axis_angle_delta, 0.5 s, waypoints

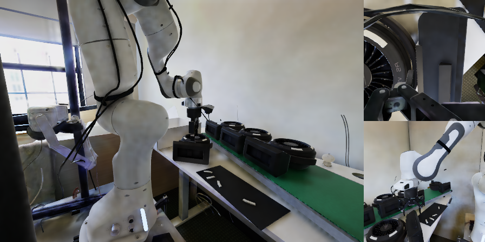R 361 192 136, 4 -2 -100, -71 -71 -1, 85. Camera -75 -438 381, 48 85 -20, 87 -49 1

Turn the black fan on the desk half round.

position: -0.6 1.2 -0.1; rotation: 0.42 0.72 0.55 3.0; gripper: 8.6
